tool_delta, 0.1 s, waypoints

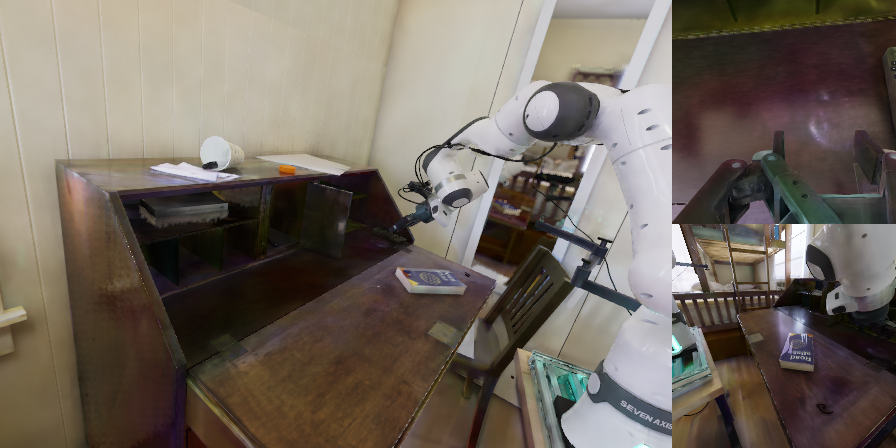R 279 374 1120, -59 72 36, 61 11 79, 55. Camera 448, 5 33 94, 99 -16 0

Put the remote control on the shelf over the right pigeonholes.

R514552507495507495501
